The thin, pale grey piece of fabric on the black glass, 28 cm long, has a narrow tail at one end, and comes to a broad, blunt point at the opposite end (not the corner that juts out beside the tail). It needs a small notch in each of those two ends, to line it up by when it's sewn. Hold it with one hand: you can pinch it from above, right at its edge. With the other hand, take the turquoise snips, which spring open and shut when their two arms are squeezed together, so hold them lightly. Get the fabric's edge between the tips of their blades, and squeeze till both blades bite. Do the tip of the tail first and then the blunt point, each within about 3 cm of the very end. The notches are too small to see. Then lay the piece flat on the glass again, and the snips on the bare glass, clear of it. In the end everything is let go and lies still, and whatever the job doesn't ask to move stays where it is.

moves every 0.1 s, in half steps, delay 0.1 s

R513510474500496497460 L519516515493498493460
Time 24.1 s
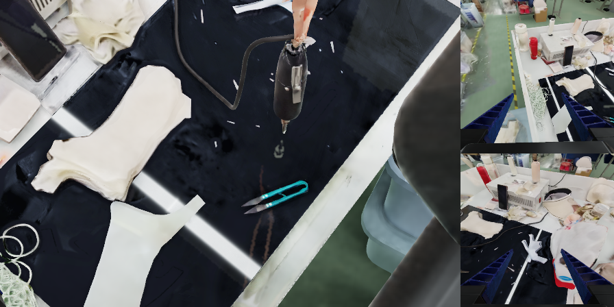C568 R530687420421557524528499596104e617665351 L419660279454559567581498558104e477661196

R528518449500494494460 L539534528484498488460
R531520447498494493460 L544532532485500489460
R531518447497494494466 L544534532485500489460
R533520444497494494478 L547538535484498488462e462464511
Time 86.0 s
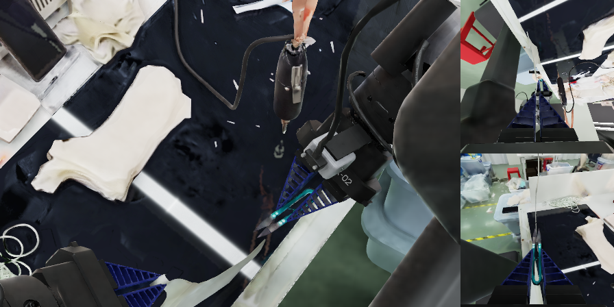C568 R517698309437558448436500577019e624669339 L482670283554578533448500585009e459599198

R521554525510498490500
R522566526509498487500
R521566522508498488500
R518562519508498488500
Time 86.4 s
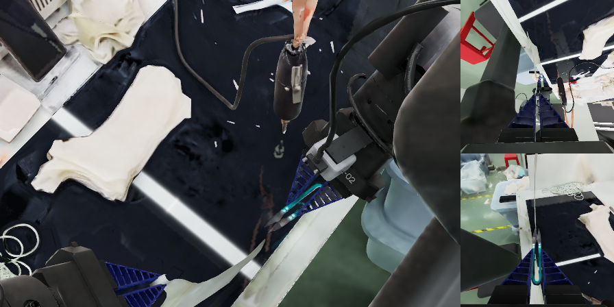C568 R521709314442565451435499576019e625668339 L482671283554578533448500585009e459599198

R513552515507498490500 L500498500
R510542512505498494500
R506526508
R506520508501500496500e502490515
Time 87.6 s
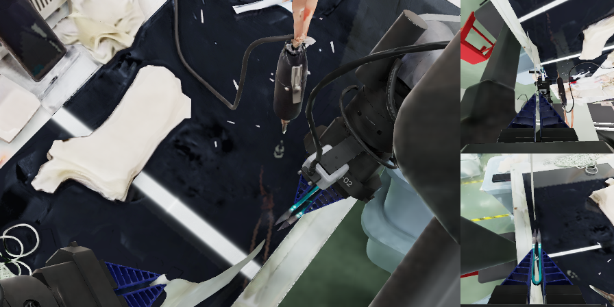C568 R525725319449573455434500575019e625666343 L482670283554578533448500585009e459599198

R501508501
hold
hold
hold
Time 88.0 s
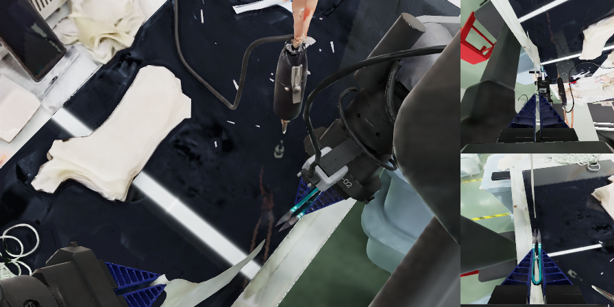C568 R526726319449574456434500575019e625665343 L482670283554578533448500585009e459599198

R497502494
R495504485
R492502479
R492500476
R488500481
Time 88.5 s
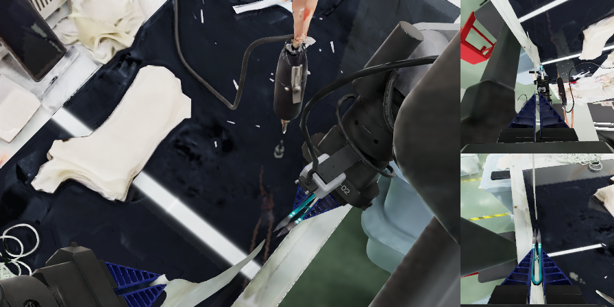C568 R525727317449574456434500575019e624666343 L482670283554578533448500585009e459599198

R488498483e486506506
R487498488e486504509
R493500493
R493500493
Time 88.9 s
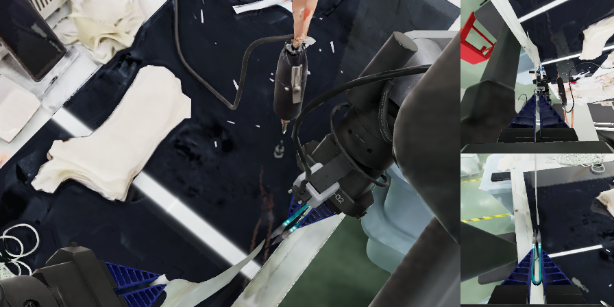C568 R523727314449574456434500575019e622668343 L482670283554578533448500585009e459599198

R491500492
R490498490
R490500490
R493500493
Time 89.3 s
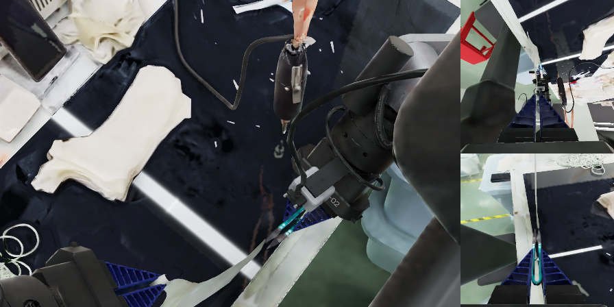C568 R521727313449574456434499575019e621669342 L482670283554578533448500585009e459599198

hold
hold
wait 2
R500500497
R497500494
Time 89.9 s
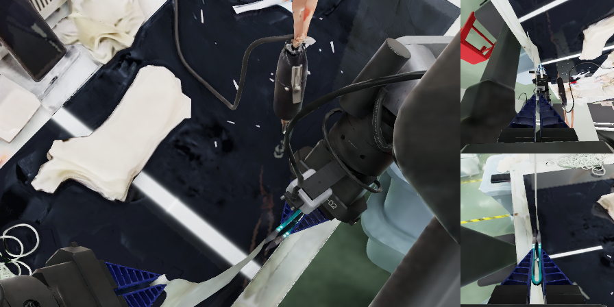C568 R520727312449574456434500575019e620669342 L482670283554578533448500585009e459599198

R498498496500500500490
R499498499500500500490
R500498500500500500493
R500498500500500500493
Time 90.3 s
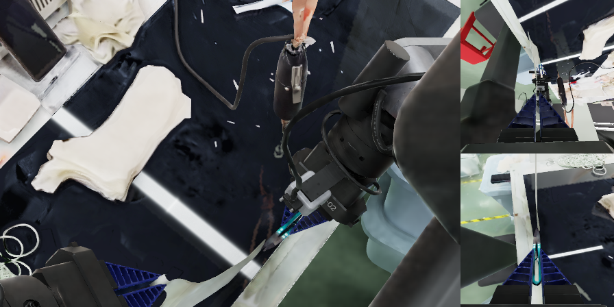C568 R520727311449574456434500575015e620670342 L482670283554578533448500585009e459599198

R500498500500500500504
hold
R500496500
hold
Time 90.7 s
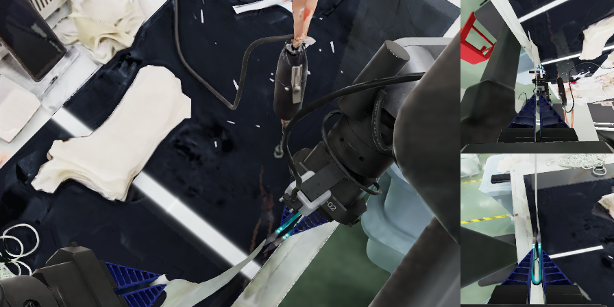C568 R520726311450574456434500575018e620670342 L482670283554578533448500585009e459599198

R510498510
R518498516
R520498516
R512498508
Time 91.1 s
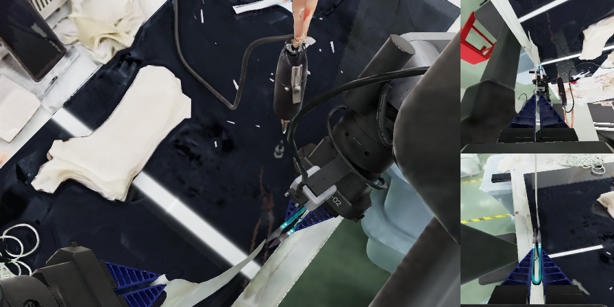C568 R522726313450574456434500575019e621668343 L482670283554578533448500585009e459599198

R509500508
R509498508
R512500508
R512500508
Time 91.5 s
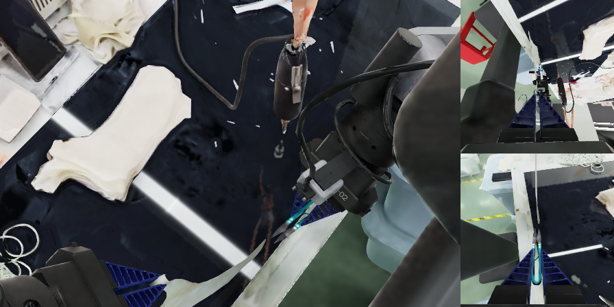C568 R524726315450574456434500575019e624666343 L482670283554578533448500585009e459599198

R512498508
R510498510
R506498505
hold
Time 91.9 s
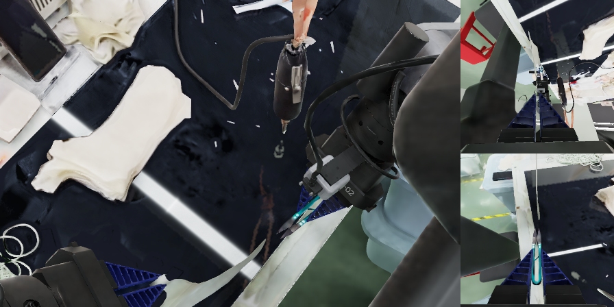C568 R526726316450574456434500575019e626665344 L482670283554578533448500585009e459599198

hold
hold
hold
R523496519501504499500 L505482515
R545492539503510497500 L511464532
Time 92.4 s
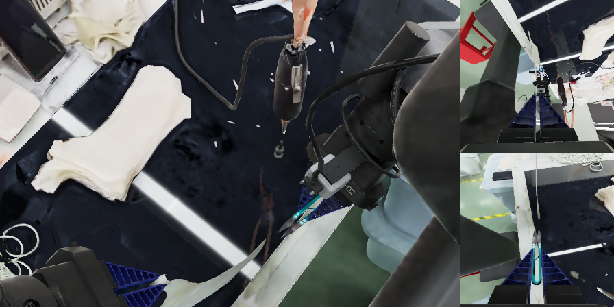C568 R527725317449574456435500576019e627664344 L482670283554578533448500585009e459599199

R542494537503510497500 L510464534
R540494537503508497500 L510478534497490500492
R546492545503510497500 L514486538493476499492
R538494538503510497500 L514492529496482499492
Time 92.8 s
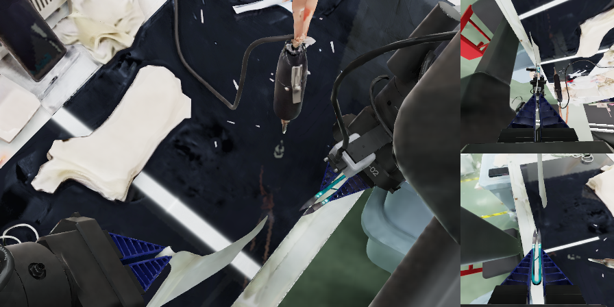C568 R536724325448576461440500580019e635656344 L484664290552578534442503581009e458598202

R535496541501510499500e529450510 L514496529494480500492
R537496551500512500500e532440513 L516498539492472500492
R530502544501510499500 L517496526496484502492
R528504543501512499500 L517498526494482500492
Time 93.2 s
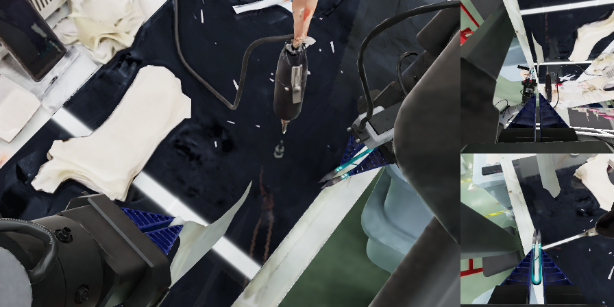C568 R543722334445576465446500584019e642646346 L487663297546580539429506570009e458596204

R533502555500514500500 L517498538490472499492
R529504546500510497500e513462509 L515496528494484500492
R523506549500512497500e506468514 L514496529496482502492
R520506557500514500500 L516498539492470500492
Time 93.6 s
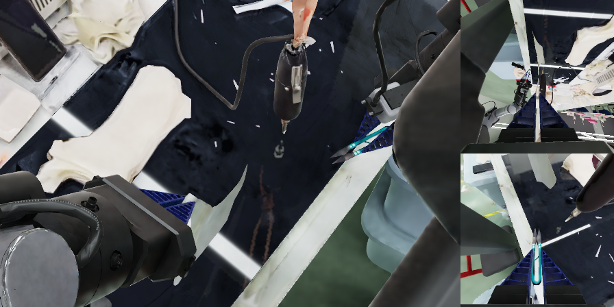C568 R548722343443576469452500588019e644640346 L489662303539582541419510557009e457594208

R510516572501512499500 L526496543492470500492
R493520572501508499500 L523496543492470500492
R489514547 L517498526496484499492e495496528
R484518540499504499500 L518500525496486496492e494504527
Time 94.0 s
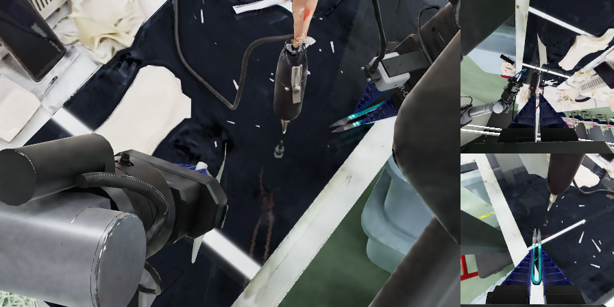C568 R549725356441577474459499591019e643640349 L493661311530585544408514537009e457590215

R475524548 L520504532493478490492
R478518545 L518498528497486492492
R488516522 L515500531497482492492
R495520506 L518502539494474489492
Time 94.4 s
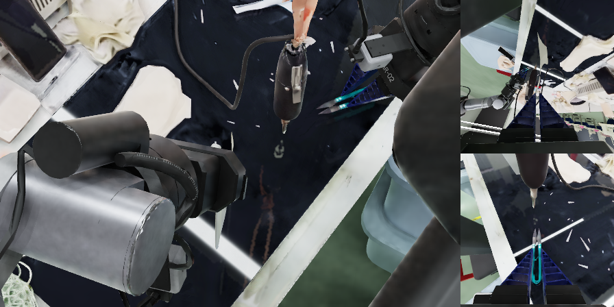C568 R545728364441577475460499592019e638644352 L496662317530585544405521524009e456590221

R497522503 L526502543494474489492
R497522503 L524502544494472489492
R500514500 L524504544494472489492
R499506499 L524502544494474489492e505502554
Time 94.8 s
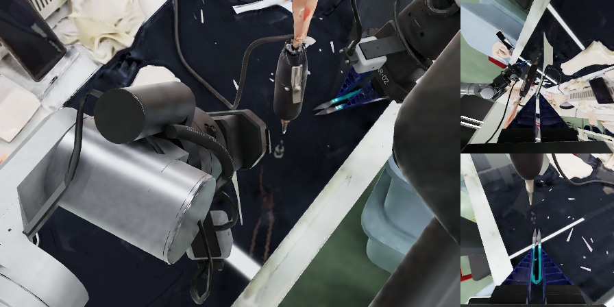C568 R544732365441577474460500592019e636646353 L501662325528585546405530502009e457588231

R500502500500502500518 L518504539492472488492e503508547
R500502500500502500518 L515506533492472488492
R501502499500500500510 L487516505497486494492
L462524479
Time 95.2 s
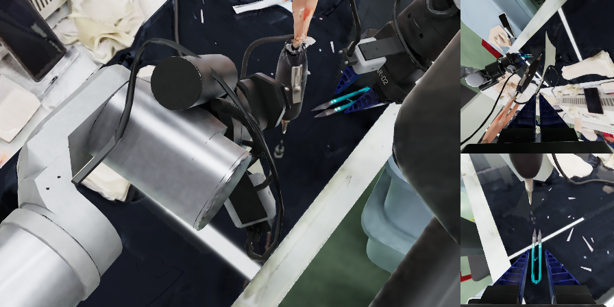C568 R544732365441577475460500592035e636647352 L504663332526585547409537483009e458587239

L446532461496486507492
L449528458494476516492
L471514470495486514492
R510474504 L474518473497498506492e489522474
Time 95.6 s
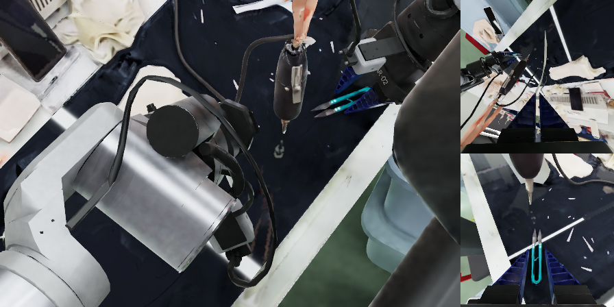C568 R544732365441577475460500592036e636646352 L494668326515587547409531472009e458587233

R522446509 L464524472e481536458
R519452509 L474524475
R517452508 L478522480
R521440506 L471528476
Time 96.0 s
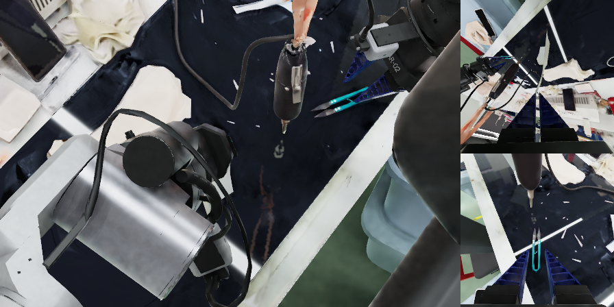C568 R547724366441577475460500592036e639640353 L488672321513588547409529472009e456591227

R517442511e519476488 L471528476
R519446506e519486482 L471536473
R519440509 L465546470
R519438509 L463552466
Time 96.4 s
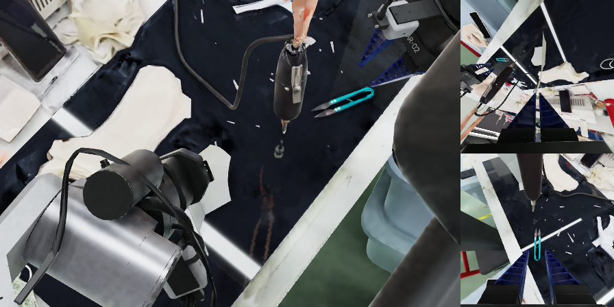C568 R551712368441576474460500592036e643635351 L482678316513587547408529472009e455594221

R510466507 L462552470
R503490503e501520487 L459554470
Re499530486 L459556468
R496496502 L461558469497496506492e495534479
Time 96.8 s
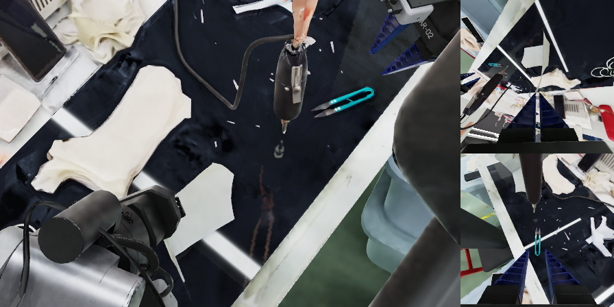C568 R553706368441577474460500592036e645633349 L474689310514587547408529473009e454599216

L462560470495496514492e494536489
L472554474495498514492
Re498520490 L476556475494500516492
Re497526489 L473562470492498517492
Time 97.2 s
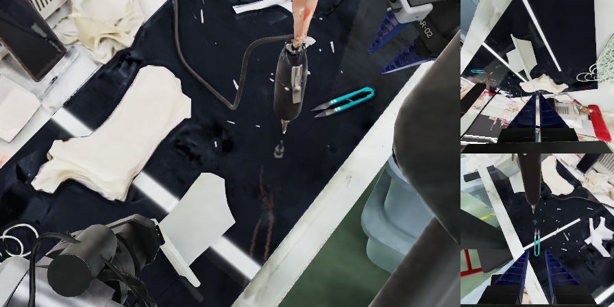C568 R553706369441577475460500592036e645635348 L465700304503589545407519470009e453605213

L478556471493498513492e496546493
L478556474492498514492e497556489
L471558476494498519492
L477552478495498514492
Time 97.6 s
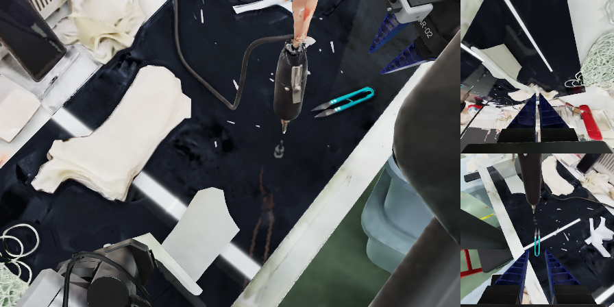C568 R553706369441577475460500592036e645638347 L459711299491591540405505468009e452614213

Re497522489 L475554474497498506492
Re497524489 L474554475e509548473
L478544477e510546471
L482534484
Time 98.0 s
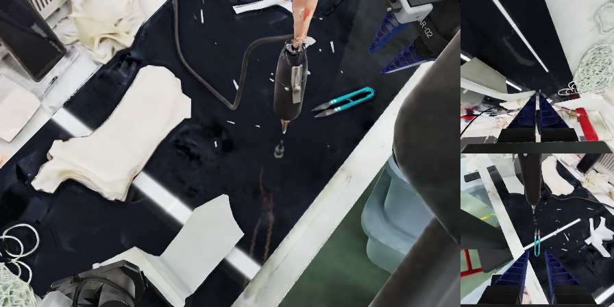C568 R553706369441577475460500592036e644640346 L454721295486591539405499468009e453621211

L487530488
L487528488
Re497520492 L491524489e507526487
Re495520490 L491520492e508526486
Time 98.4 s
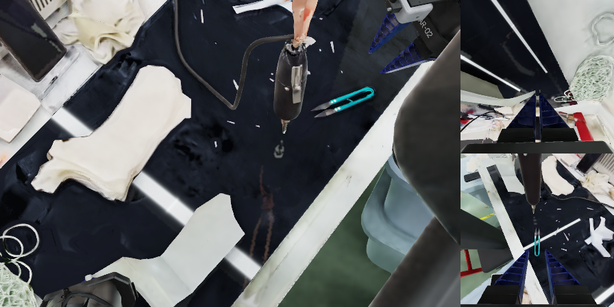C568 R553706369441577475460500592036e644641346 L451727292486591539406500467009e454625208

L497512494
L497508497
L499510499
L497514497
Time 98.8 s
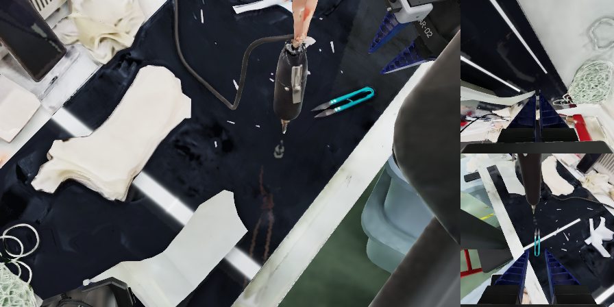C568 R553706369441577475460500592036e644642345 L450729291486591539406500467009e455628207

L500514497
L498514496e507518493
Re496516493 L498512496e507518493
Re496516493 L500506497
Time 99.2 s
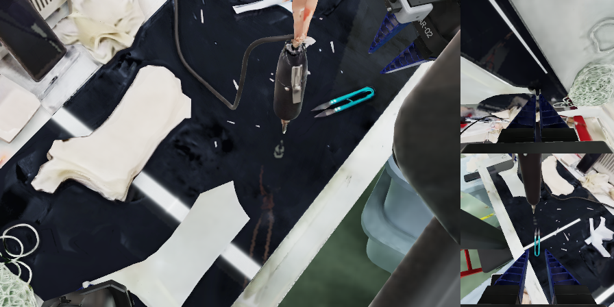C568 R553706369441577475460500592036e643643345 L449731291486591539405500467009e455630206

hold
hold
hold
hold
hold
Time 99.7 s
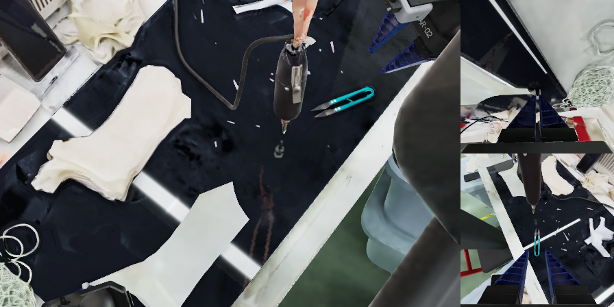C568 R553706369441577475460500592036e643644344 L449732291486591539406500467009e456631206

hold
hold
hold
hold
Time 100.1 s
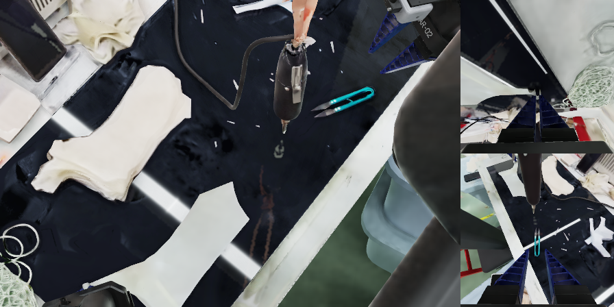C568 R553706369441577475460500592036e643645344 L449732291486591539406500467009e456631206

hold
hold
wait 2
L500500500500500500514
L500500500500500500514
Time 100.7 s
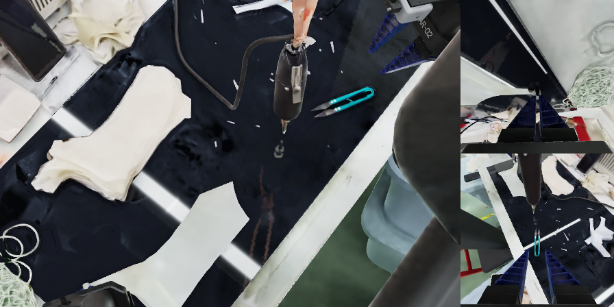C568 R553706369441577475460500592036e643645344 L449732291486591539406500467010e456631206

L500500500500500500511
hold
hold
hold
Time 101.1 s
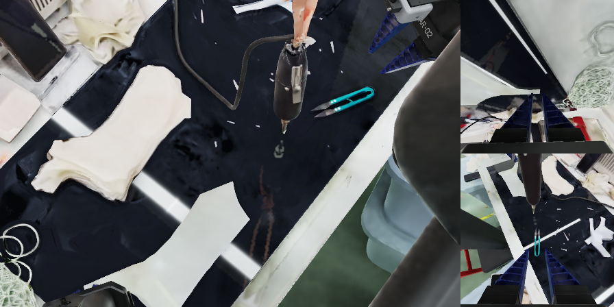C568 R553706369441577475460500592036e643645344 L449732291486591539406500467021e456631206

hold
L500494500
L500486500
L497480500
L497478503
